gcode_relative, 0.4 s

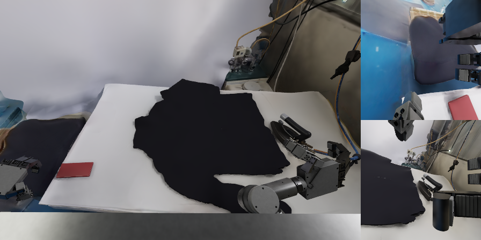R 361 -430 257, 94 -1 -34, 12 94 31, 124, tips -60 -28 152, -103 -170 146, -79 -190 142, -6 -90 64. L 310 624 70, -8 12 -99, 91 41 -2, 85, tips -58 65 140, -75 159 130, -55 187 129, -11 105 32. Base. Camera 58 -1 775, 64 0 -77, 0 -100 0

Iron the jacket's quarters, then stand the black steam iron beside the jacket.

T2 G91 G1 X0.0 Y0.0 Z0.0 A0.0 B0.0 C0.0 S86.7
M100 (base) 0.9 15.7 2.2
